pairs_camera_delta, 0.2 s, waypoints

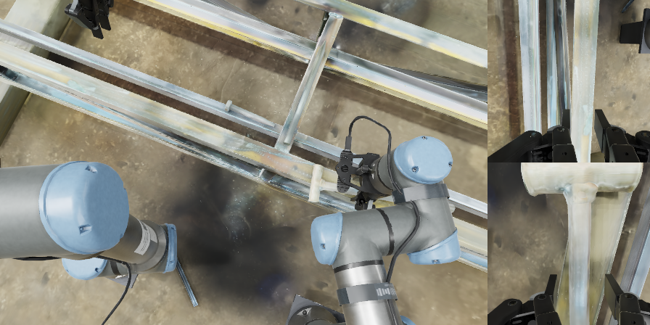R 277 66 808, -2 23 97, 17 -96 23, 46. L -311 -292 718, -12 48 87, -33 81 -49, 25. Camera 1215, 0 -24 -97

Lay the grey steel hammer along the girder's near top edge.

R: position x=+0 y=+4 z=+12 rotation rx=-0.1 ry=+0.0 rz=+0.0 grip=-1 | L: position x=+0 y=+0 z=+0 grip=-1
